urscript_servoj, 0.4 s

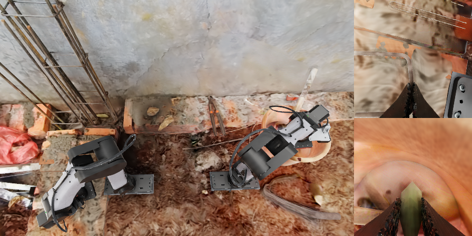R joints -57 78 50 -37 15 34, 129 -515 97, 0 -49 -87, -100 8 -4, 29. L joints 120 81 37 -59 29 108, 0 394 33, 53 6 -85, 23 -97 8, 5. Camera -177 32 948, 46 -2 -89, -4 -100 0
servoj([-0.9967, 1.3552, 0.8762, -0.6455, 0.2628, 0.5930]) # right
rq_move(177) # right
servoj([2.1008, 1.4132, 0.6473, -1.0384, 0.5092, 1.8882]) # left
rq_move(242) # left

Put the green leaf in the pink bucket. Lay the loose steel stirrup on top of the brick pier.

servoj([-1.0080, 1.4046, 0.8407, -0.5808, 0.2181, 0.5810]) # right
rq_move(255) # right
servoj([2.0972, 1.4656, 0.5811, -0.9804, 0.5929, 1.9012]) # left
rq_move(255) # left
